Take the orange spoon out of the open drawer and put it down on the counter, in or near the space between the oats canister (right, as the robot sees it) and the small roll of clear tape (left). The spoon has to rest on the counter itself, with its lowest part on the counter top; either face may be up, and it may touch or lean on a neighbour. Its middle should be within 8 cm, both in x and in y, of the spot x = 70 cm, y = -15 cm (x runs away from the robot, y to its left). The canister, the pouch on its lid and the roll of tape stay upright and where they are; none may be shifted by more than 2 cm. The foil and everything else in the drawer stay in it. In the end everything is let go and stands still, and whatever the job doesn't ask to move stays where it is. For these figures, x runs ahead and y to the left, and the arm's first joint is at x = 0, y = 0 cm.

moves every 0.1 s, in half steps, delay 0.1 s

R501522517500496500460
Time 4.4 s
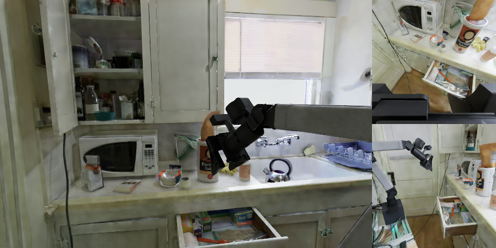C506 R523552396461564566586499551074

R503546533500492500460
R503570549499486498474
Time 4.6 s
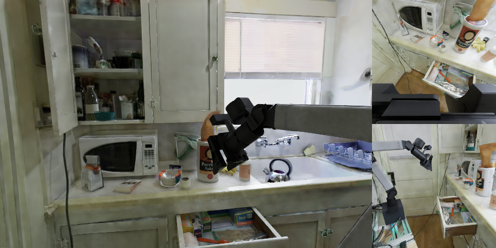C506 R523552398460562567585499552039

R503594553493480495495
R499600554493474495511
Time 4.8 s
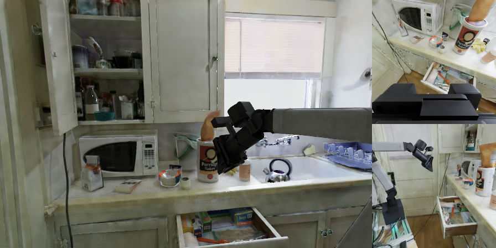C506 R525558402459564565585499553037

R494572538498476497500
R493566536500474500500
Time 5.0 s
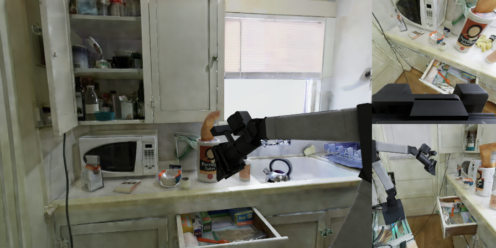C506 R525565406458566562582500557033

R492566539502472499500
R497582548500470500500
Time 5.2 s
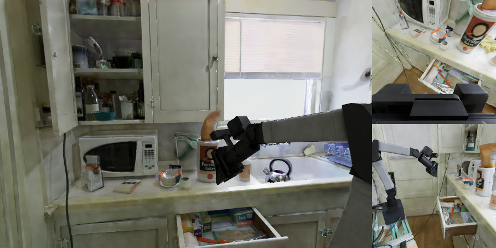C506 R525569410453565560578499562033

R499578534498474497500
R499580531496472498500
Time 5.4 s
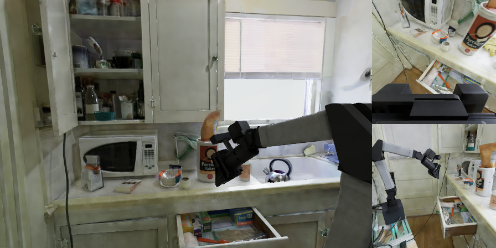C506 R526574413452566558576499565033

R497576532499468498500
R499584541499466498500
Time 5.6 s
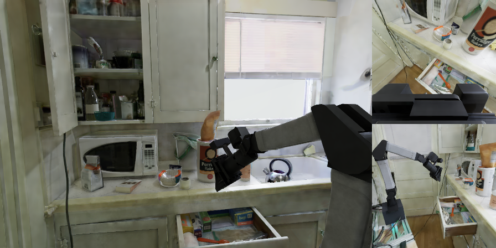C506 R525578416448566554572499570033

R501572530499472498500
R498568530499470498500
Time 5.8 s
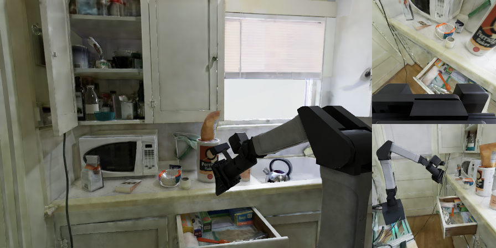C506 R527587419445569548567500575033

R496560536503468500500
R497570548503466500500
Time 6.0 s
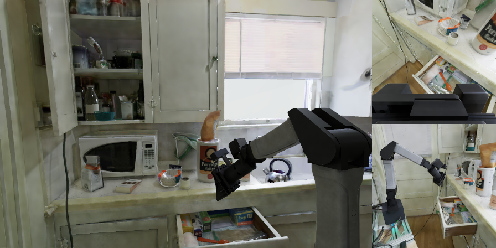C506 R526590421443568546563500578033

R500560538503472500500
R500562533503472500500
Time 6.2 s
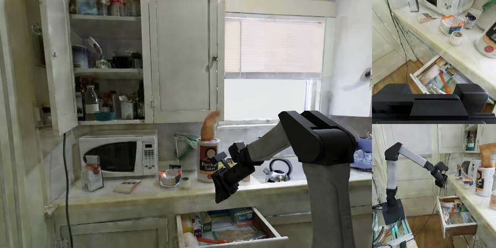C506 R527596425441569542558501582033

R499562534503470500500
R499572544503466500500
